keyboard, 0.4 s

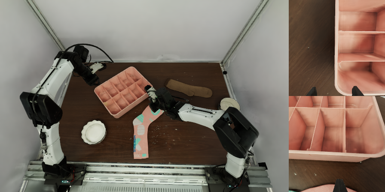R 16 744 385, -51 64 57, 74 0 67, 0. L -306 687 483, 20 97 15, 63 -1 -77, 46. Camera 820, -2 88 48, 100 2 0

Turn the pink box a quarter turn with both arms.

R> a1 r1 L> s1 x1
